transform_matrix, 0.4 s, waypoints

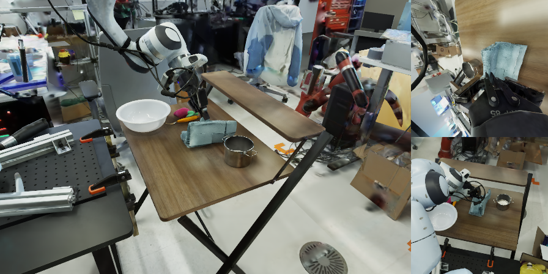R 662 24 104, 15 -65 -74, 0 75 -66, 9. Camera 324 -695 520, 36 77 -53, 90 -43 0
matrix: -0.989 0.002 0.146 0.662 -0.095 0.753 -0.652 0.024 -0.112 -0.658 -0.744 0.104; gripper: 0.009

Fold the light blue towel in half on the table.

matrix: -0.983 0.028 0.180 0.672 -0.108 0.708 -0.698 0.034 -0.147 -0.705 -0.693 0.102; gripper: 0.000
